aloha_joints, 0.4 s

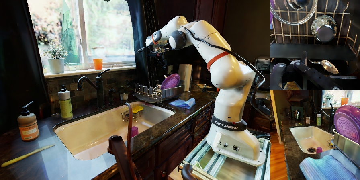R joints -6 42 -33 -64 12 104 64, 653 -376 241, -3 -17 -98, 98 -20 0, 90. Camera -134 709 395, 70 -67 -25, -69 -73 0
[-0.113, 0.734, -0.579, -1.114, 0.215, 1.812, 1.122, 1.00]

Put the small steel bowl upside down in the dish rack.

done
